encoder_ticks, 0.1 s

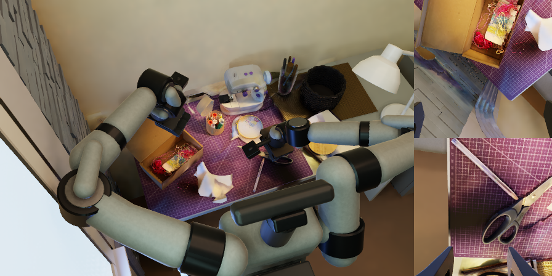R joints -54 71 -75 -137 -12 49 -59, 325 -168 175, 3 2 -100, 99 15 3, 39. L joints -102 54 -79 -108 103 70 11, 391 153 396, 28 -1 -96, -65 -74 -18, 89. Camera -209 193 1293, 50 -13 -86, -26 -96 0
1430,2852,1192,488,1912,2604,1372,39,888,2662,1147,822,3215,2848,2172,89

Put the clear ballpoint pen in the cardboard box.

1431,2805,1167,587,1838,2396,1341,20,888,2662,1143,820,3218,2843,2177,89
